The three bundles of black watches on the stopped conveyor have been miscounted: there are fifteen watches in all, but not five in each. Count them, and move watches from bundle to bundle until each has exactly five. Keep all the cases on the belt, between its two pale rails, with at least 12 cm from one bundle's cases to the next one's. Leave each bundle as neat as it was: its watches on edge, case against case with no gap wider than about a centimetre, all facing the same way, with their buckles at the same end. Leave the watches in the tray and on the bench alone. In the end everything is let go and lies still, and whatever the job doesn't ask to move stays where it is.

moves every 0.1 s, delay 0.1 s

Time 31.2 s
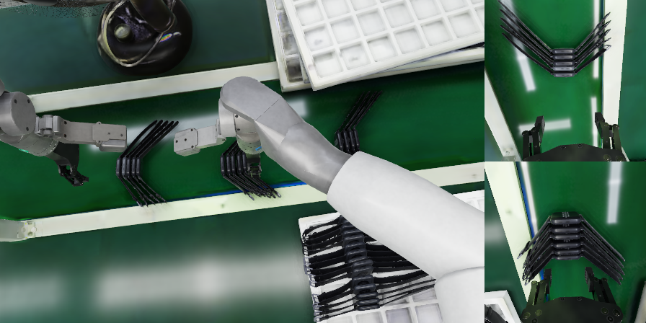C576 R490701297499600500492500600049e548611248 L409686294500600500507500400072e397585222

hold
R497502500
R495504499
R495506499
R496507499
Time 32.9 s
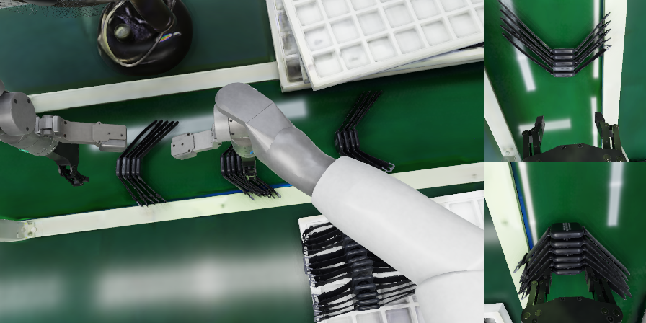C576 R487707296499600500491500600049e543612247 L409686294500600500507500400072e397585222

hold
R500499500
R501498499
R500499499
hold
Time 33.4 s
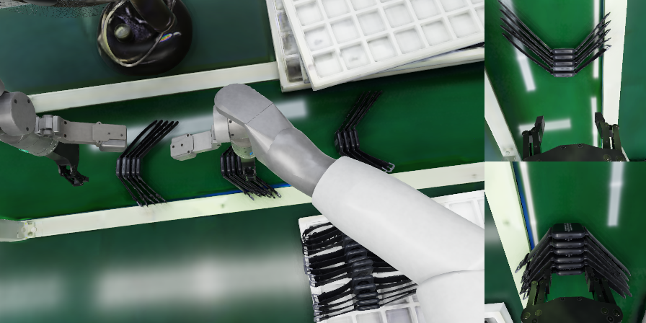C576 R487706296499600500491500600049e543612247 L409686294500600500507500400072e397585222

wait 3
R501498501
R502497502
R502498502
R502500501
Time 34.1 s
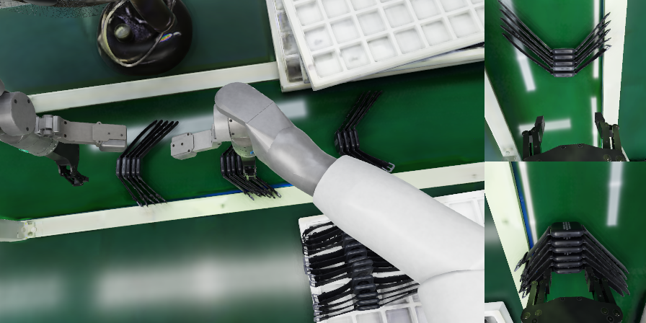C576 R488706297499600501491499600049e543612247 L409686294500600500507500400072e397585222

R502501500
R501502500
R501502500
R501503499
